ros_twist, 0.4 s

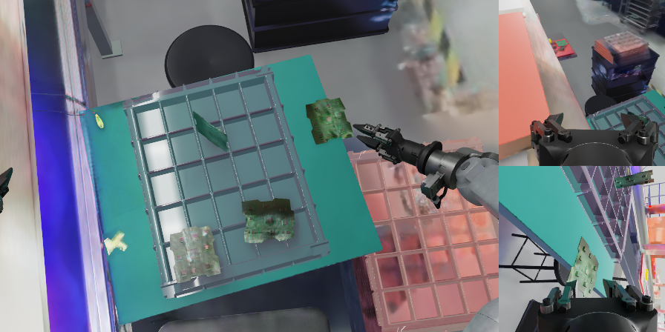R 615 -316 50, 62 63 -47, 33 33 88, 41. L 414 333 532, 78 -22 -59, -27 -96 0, 89. Camera 124 -6 1216, 35 -3 -94, -10 -100 0

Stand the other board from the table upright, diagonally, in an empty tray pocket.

right_twist: {linear: {x: 0.004, y: 0.003, z: -0.012}, angular: {x: 0.00, y: 0.00, z: 0.00}}
right_gripper: {position: 0.042}
left_twist: {linear: {x: 0.000, y: 0.000, z: 0.000}, angular: {x: 0.00, y: 0.00, z: 0.00}}
left_gripper: {position: 0.089}
